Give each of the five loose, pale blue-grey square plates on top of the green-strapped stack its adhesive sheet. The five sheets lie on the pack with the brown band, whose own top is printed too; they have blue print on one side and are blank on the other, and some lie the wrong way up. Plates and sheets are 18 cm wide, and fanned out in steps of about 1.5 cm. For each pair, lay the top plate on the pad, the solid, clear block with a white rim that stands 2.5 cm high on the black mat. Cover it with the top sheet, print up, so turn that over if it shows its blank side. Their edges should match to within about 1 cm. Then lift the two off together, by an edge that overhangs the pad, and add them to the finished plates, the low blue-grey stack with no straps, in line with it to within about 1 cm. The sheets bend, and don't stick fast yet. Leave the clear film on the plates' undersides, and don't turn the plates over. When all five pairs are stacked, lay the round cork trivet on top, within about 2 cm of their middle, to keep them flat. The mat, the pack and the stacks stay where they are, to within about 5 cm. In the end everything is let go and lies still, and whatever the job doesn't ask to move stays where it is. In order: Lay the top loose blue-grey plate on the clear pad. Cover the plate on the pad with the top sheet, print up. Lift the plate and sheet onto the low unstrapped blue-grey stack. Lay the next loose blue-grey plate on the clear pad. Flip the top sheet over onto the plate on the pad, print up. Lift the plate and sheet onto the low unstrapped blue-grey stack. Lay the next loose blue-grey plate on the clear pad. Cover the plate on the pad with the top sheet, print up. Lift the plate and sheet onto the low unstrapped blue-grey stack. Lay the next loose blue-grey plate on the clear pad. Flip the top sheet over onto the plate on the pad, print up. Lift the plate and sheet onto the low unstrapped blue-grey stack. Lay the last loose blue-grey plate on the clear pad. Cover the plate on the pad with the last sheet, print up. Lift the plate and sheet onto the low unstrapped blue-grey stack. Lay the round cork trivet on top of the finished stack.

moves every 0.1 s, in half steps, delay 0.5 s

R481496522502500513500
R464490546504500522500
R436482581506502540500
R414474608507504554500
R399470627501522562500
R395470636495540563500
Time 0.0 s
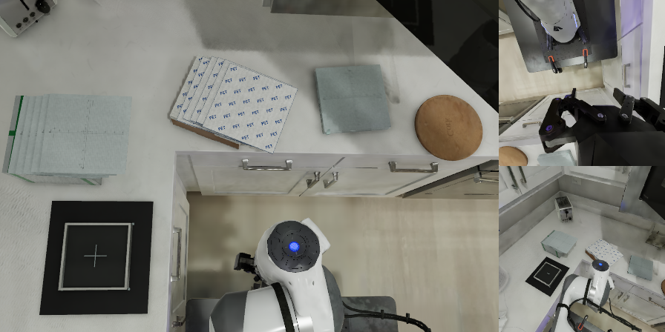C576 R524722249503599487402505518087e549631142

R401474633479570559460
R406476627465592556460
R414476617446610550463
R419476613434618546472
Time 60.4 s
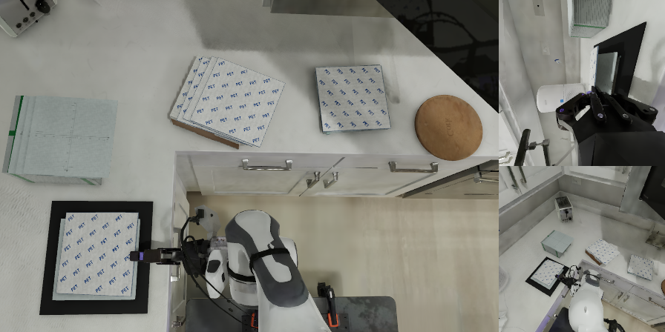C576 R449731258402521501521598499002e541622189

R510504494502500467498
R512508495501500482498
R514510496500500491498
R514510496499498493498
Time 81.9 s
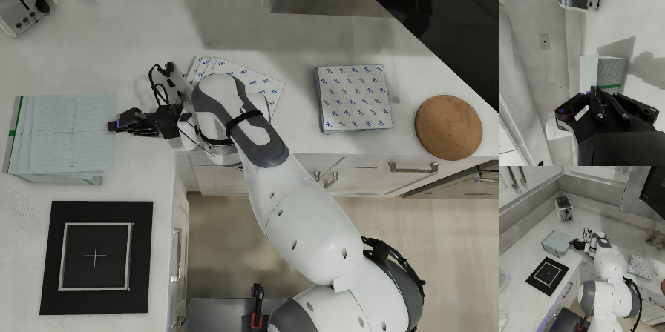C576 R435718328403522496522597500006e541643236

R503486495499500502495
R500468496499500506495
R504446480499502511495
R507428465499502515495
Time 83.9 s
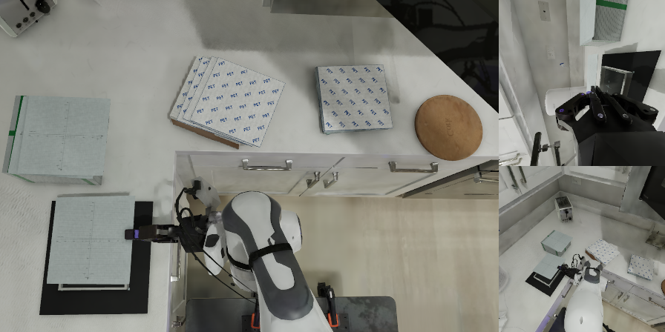C576 R450718266402521500521598499003e541622184

R475484509
R475484509
R477486508
R484490509
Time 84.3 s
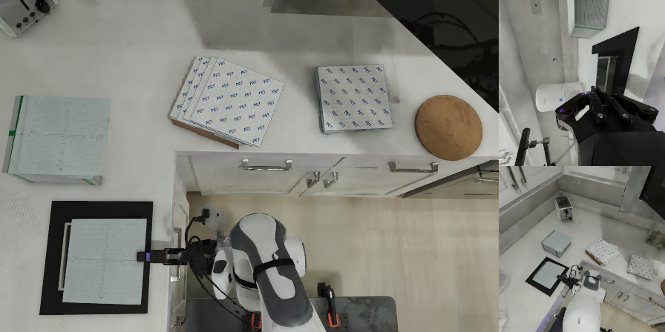C576 R453727258403522501522597499003e540622183

R489496508
R496502507
R498504504
R502504501
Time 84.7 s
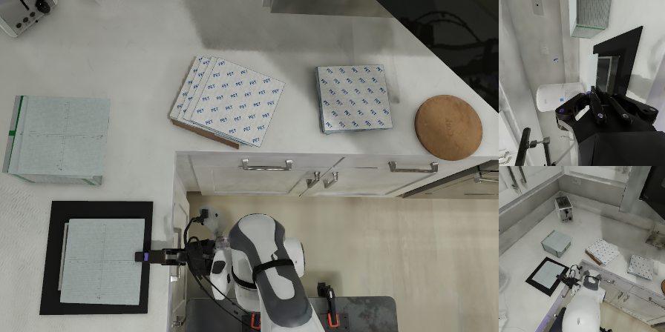C576 R452726258402521501521598500003e540622183

hold
hold
hold
hold
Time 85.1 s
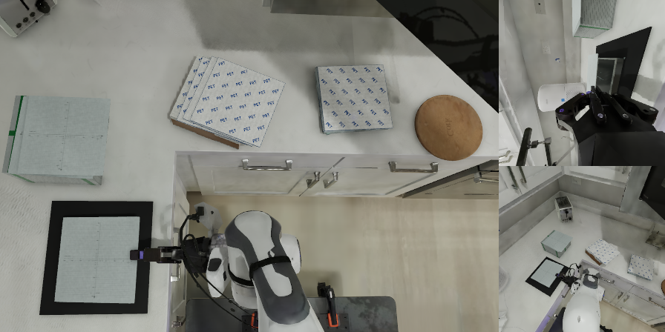C576 R450725259402520500520598500003e540622184

R498510504499500497497
R493520505
R485536508500500491497
R478552511500498487497
R476556510501498482497
R477554508502498480497
R484550505501498473517
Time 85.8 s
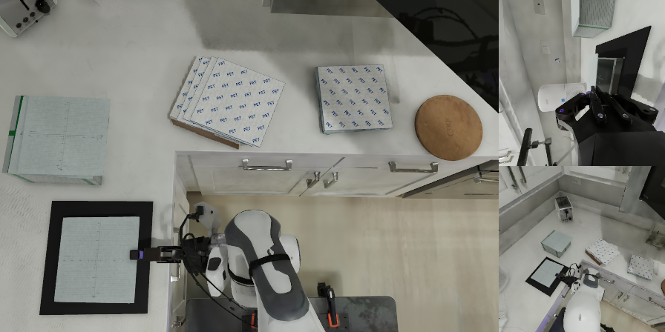C576 R450726259402520500520598500003e540622185

R489552503501498464517
R492552498500498457515
R496542495499496456506
R499526497499498468500
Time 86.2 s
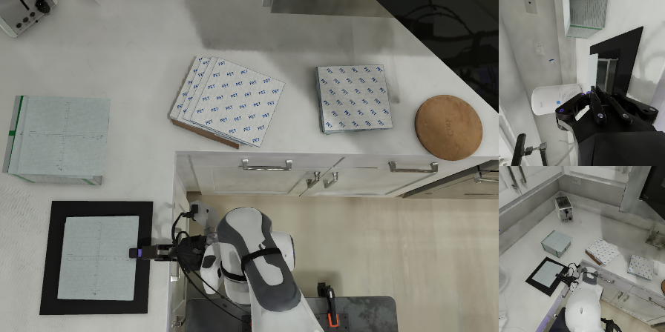C576 R448731260403525500525597499003e540622189

R501512498500498479500
R504504500499500488500
R507504499499500493500
R517502498498500495500
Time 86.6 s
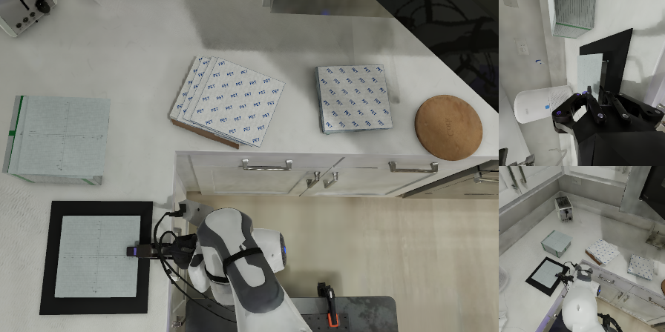C576 R447738260408540500540592500020e539622190

R524502497498500495500
R538498500
R553492503
R571478516499502497500
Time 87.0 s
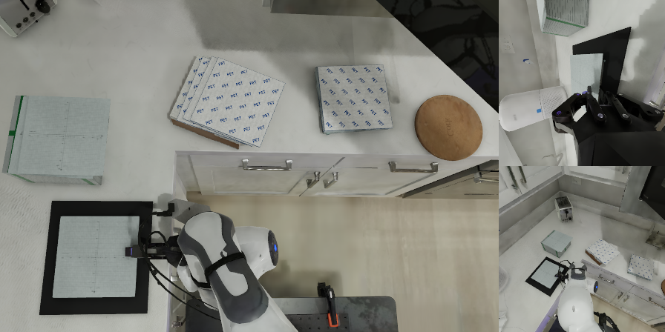C576 R446740260412548499548588500020e538622190

R584464525499504502500
R601446548499508506500
R616436567498512508500
R629436586499514511500
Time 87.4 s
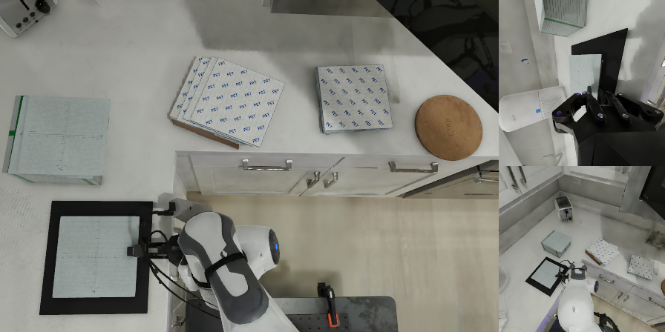C576 R447741261413549499549587500020e538622189

R637438597498516512500
R636440605498516512526
R635442612498516512526
R632446617497514514522
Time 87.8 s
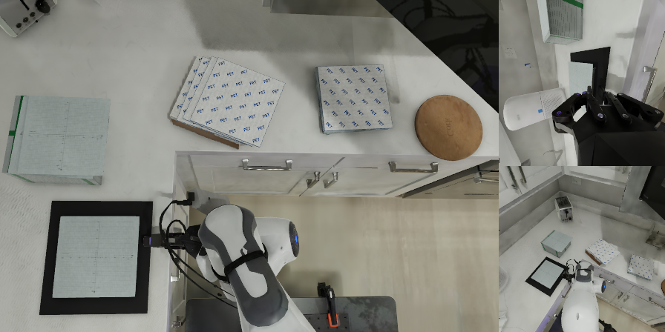C576 R456737266413550501550587500020e540622186

R630450620497514514513
R630456625497514514505
R631460628497512514500
R631470628499512515500
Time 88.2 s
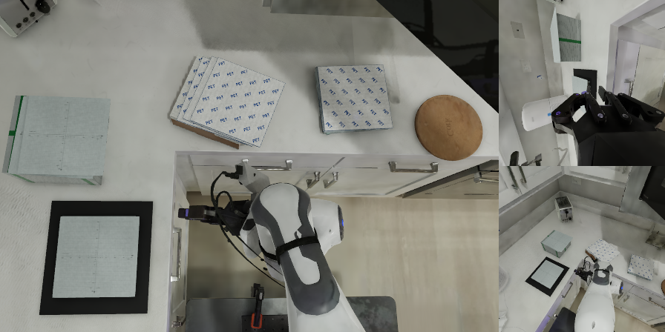C576 R479727283412545511545589496028e544621185

R631480628499512515500
R629506627499512515500
R627528623497510514500
R610554616499508515500
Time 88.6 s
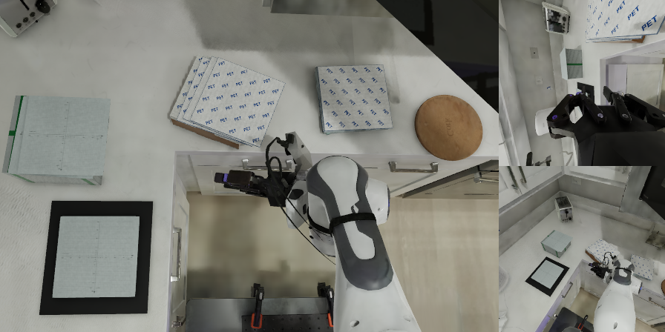C576 R499719301411541521540591493046e548622191

R595572610499506515500
R556572594501504514500
R524564581504502514500
R488542564507500513500
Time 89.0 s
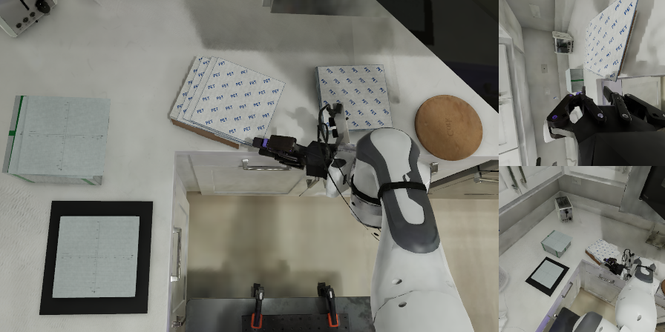C576 R519715320412536531535593491046e555625203

R465524552508498511500
R458510536507498508500
R460502528506498506500
R476502519505498503500
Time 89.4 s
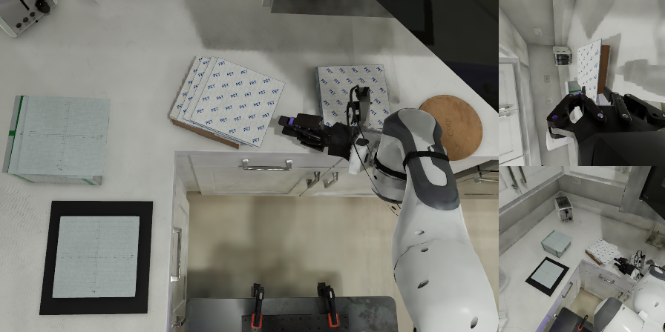C576 R532722333412533535530594487046e562631216

R491504513
R501506512
R504506509
R502508508
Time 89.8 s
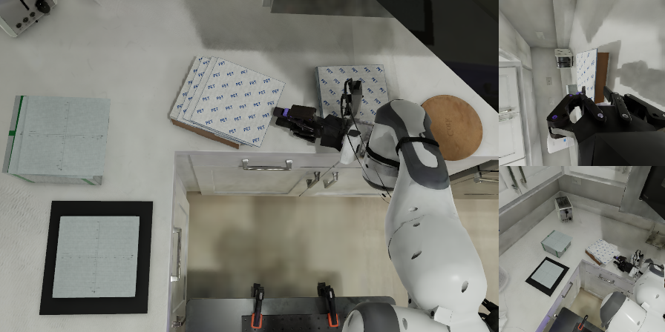C576 R528728341411528536525596488046e564636225

R502508508
R503508506
R502506505
R503502504
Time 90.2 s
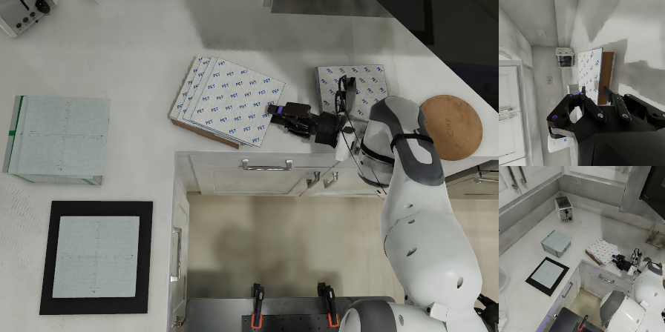C576 R526727342410527535524596489046e564637226

hold
hold
hold
hold
R501500498500502500460
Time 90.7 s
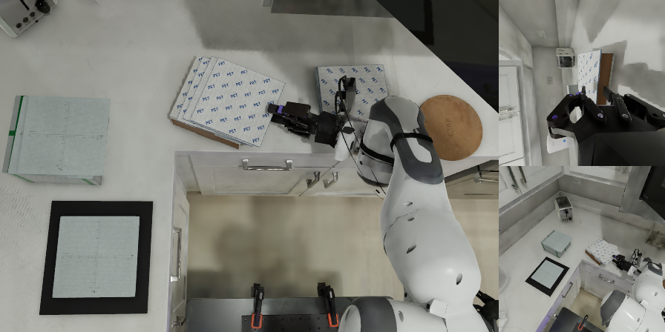C576 R526728343410526536524597490046e564637227

R501500498500502500460
R499500497500500500460
R498500495500500500467
R498500495500500500476
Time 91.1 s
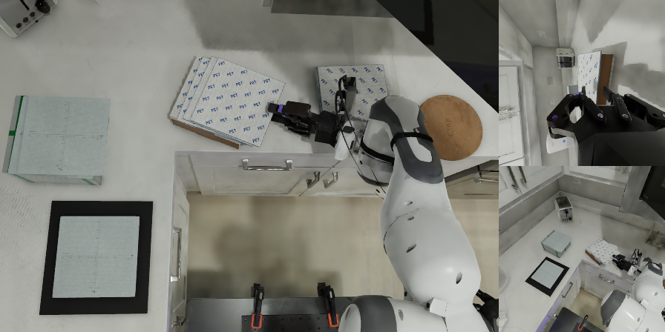C576 R526728343410526536524597490046e564638227

R498500495500500500485
R498500495500500500495
R498500495
R498500495
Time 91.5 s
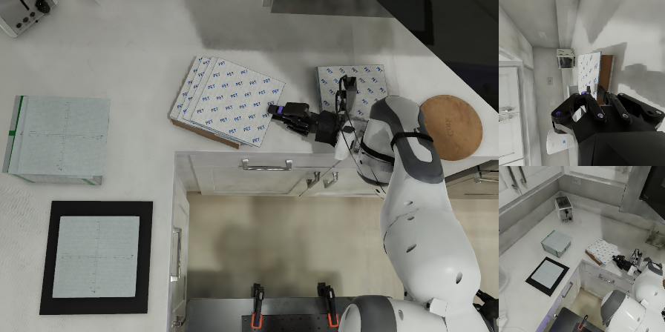C576 R526728344410526536524597490024e564638227

R498500495
R498500495
R498500495
R498500495
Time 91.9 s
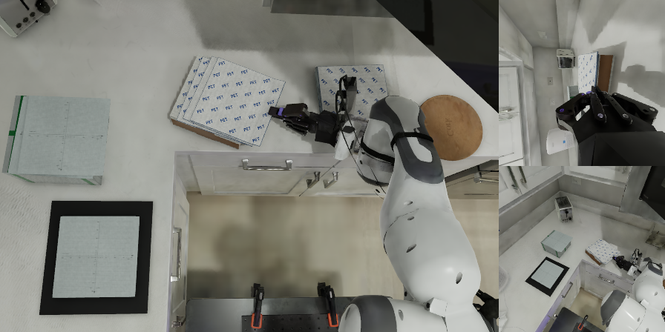C576 R526728344410526536524597490002e564638227

R500500496
R499482497502500505498
R498464499503500511498
R496434495507498520498
R493410492509496525498
R478398470511494526498
R463396451509490525498
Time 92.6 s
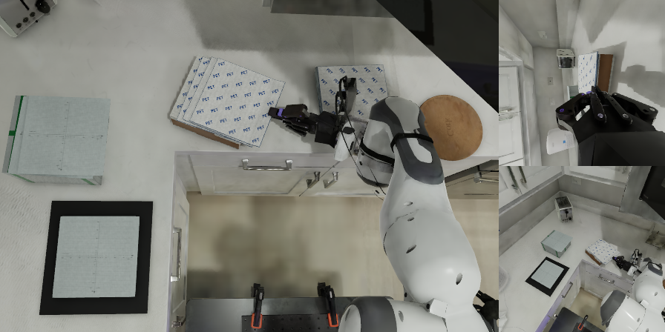C576 R526728343410526536524597490002e564637227

R434408416506484519498
R410418390502480513498
R391428369502476505498
R380434356501474503498
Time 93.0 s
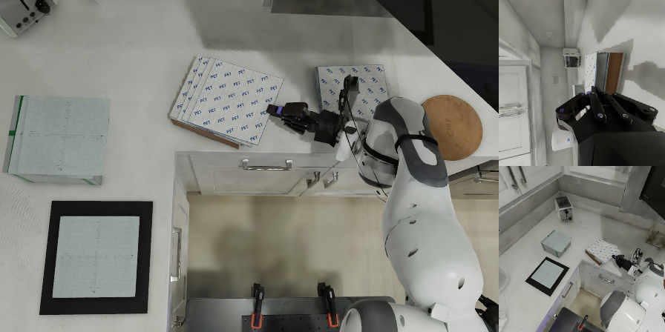C576 R524723343409520536518598492002e564637226

R375440348500472500498
R375444344501472498498
R375450344501472498498
R376454342499472497498
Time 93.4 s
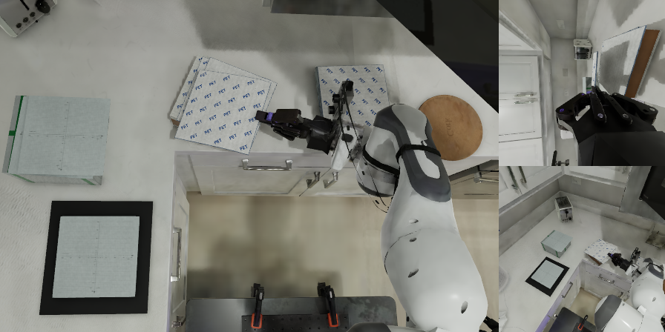C576 R517711334405509530509600496002e562632220

R377462345498476499498
R376468347498480499498
R378482352498488499498
R382494357498492499498
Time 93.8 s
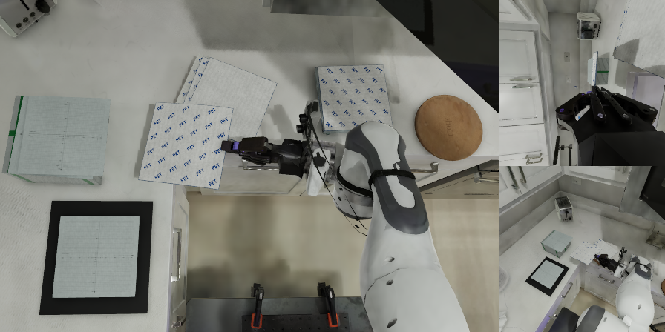C576 R498703314402508517508600498002e554626207

R394530372
R406560388
R422594408
R435616426
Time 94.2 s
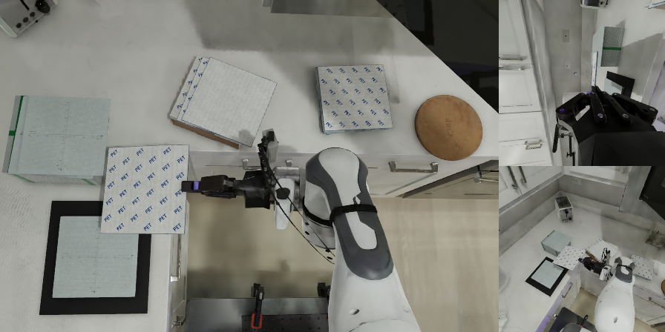C576 R476699289400509502509600500002e547622191

R448614449
R452604467498502499498
R462566491
R470532504
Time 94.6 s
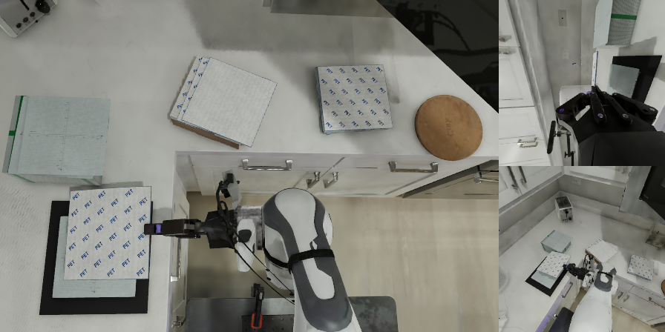C576 R459704268400509499509600500002e542621179

R476506514
R479494518
R481490519
R479488518
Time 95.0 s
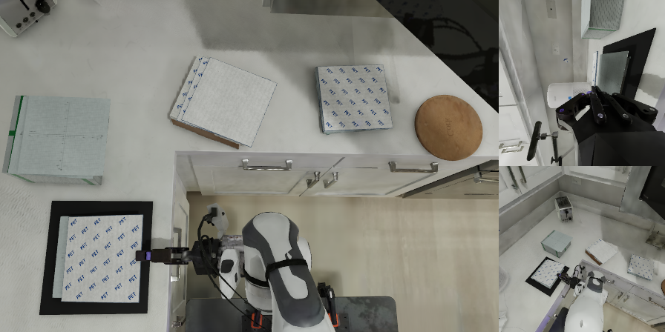C576 R454721258401512501512599500002e541621182

R481492515
R485496510
R492500507
R498500504
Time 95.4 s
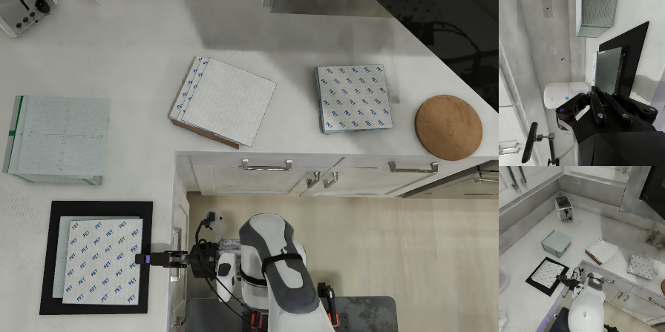C576 R453725257401512501512599499002e541622187

hold
hold
hold
R503498499
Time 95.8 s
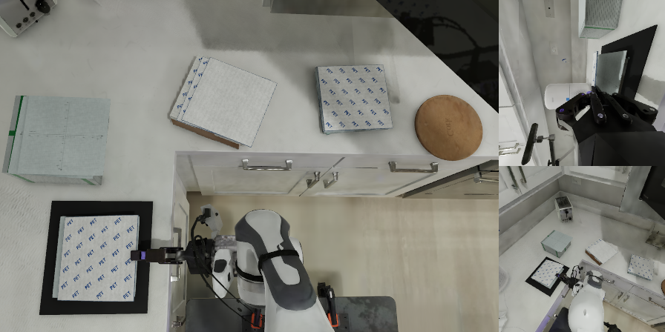C576 R450724258401511501511599501002e541622188

R503498499
R500512500500500496498
R496524500500500491498
R490538501500500479498
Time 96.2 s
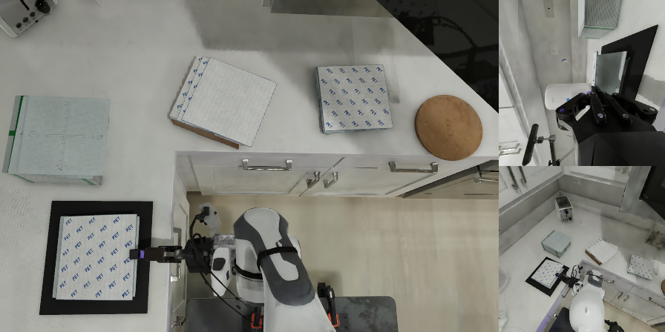C576 R450724259401511501511599500002e541622190

R486546501498498470498
R485542499499498456498
R488536498500496445498
R494524494500496436498
R499512493501496435498
R502504492502498442498
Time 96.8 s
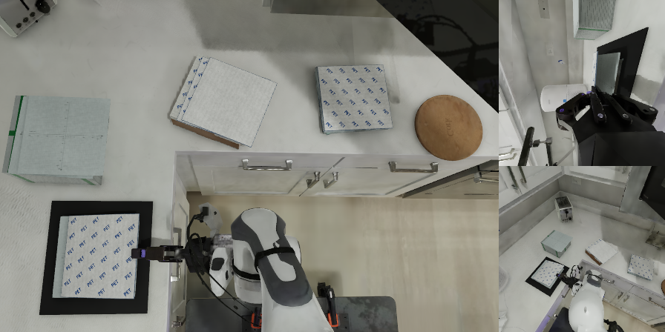C576 R450727259401515502515599500002e541622190

R505502491504498450498
R507504492502498467498
R508506493502498480498
R510508494500498491498
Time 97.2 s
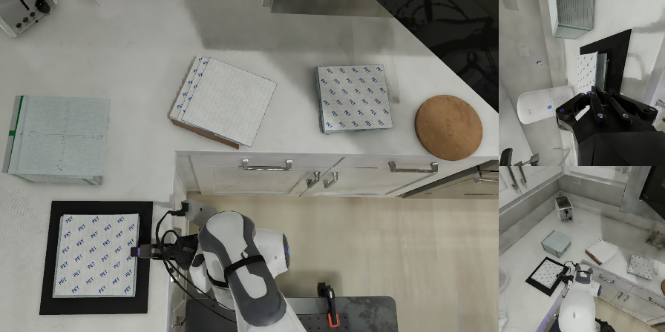C576 R448735260409542501542591497002e539622185

R512510495
R509510496
R510510494
R509508496500498496518
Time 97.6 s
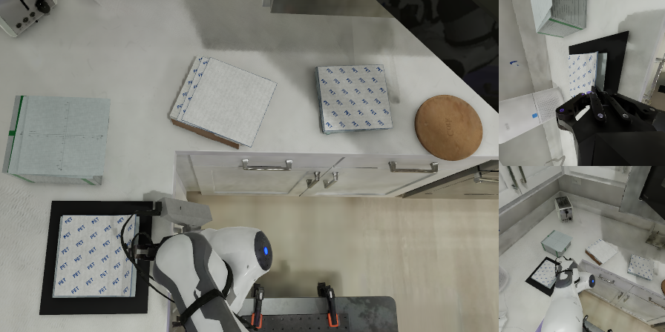C576 R447734260421562501562579499002e538622176

R507508495499498497518
R506506497498500499515
R504502497500500500507
hold
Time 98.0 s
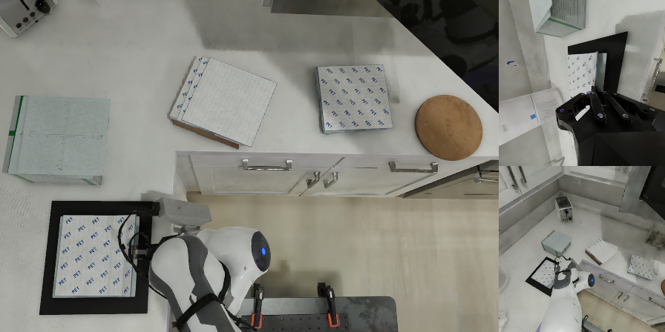C576 R447735260423563501563577499002e537622176

hold
R499496502
R499496502
hold
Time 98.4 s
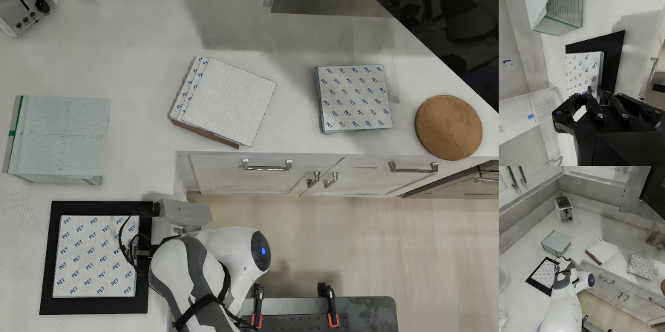C576 R448736259424565500565576499020e537622176

hold
hold
R507496499
R514496499
R528498499
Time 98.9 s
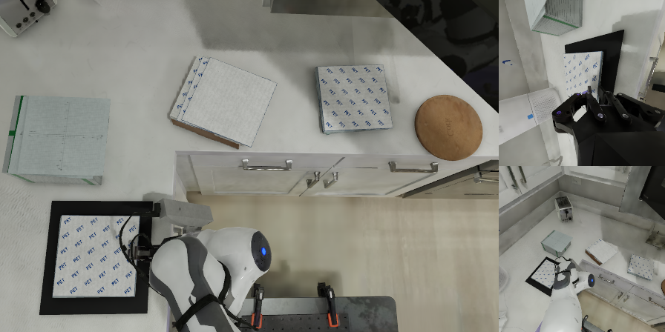C576 R449736259424565500565576499020e537622176

R537502495500498504500
R537506490499496511510
R536510488500496516510
R525516488501496528507
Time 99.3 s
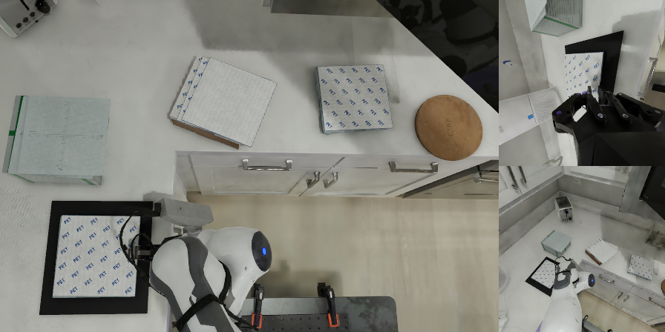C576 R449736260424565501565576499020e538622175

R514518491502498535500
R505520496501498537500
R498522499501498537500
R494518503501498528500
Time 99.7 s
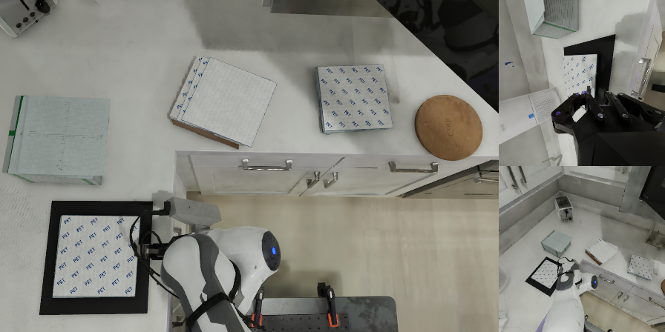C576 R453736260423563501563577498027e538622175

R493512505501498519500
R492506507501500512500
R492498507501500510500
R492494507502500508500
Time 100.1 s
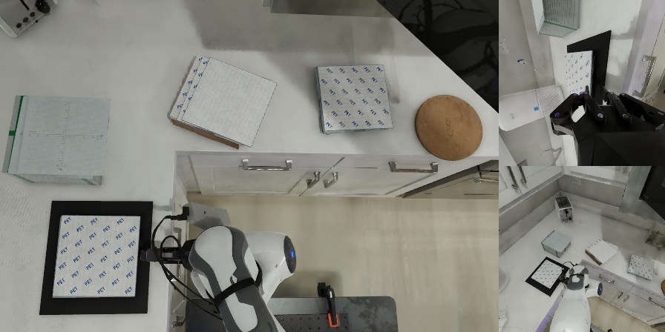C576 R456738258415553500553585499031e539622177

R492494507502500508500
R493496508
R496500507
R497502505
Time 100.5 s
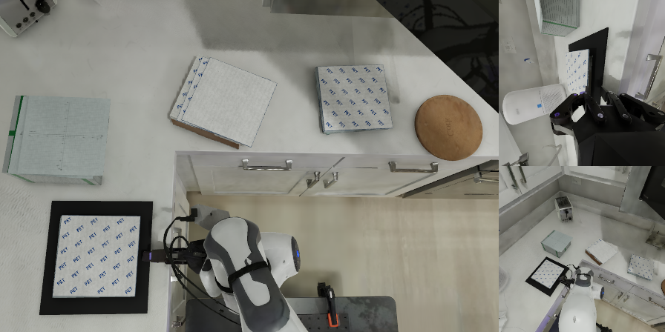C576 R456741258412547500547588499031e540622184

R497502501
hold
hold
hold
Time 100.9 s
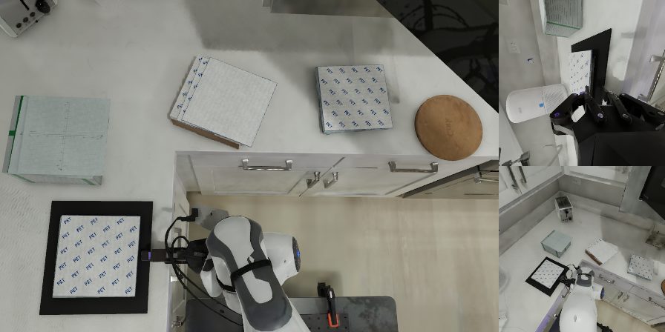C576 R456740258410544500544590500031e540622184

hold
hold
hold
hold
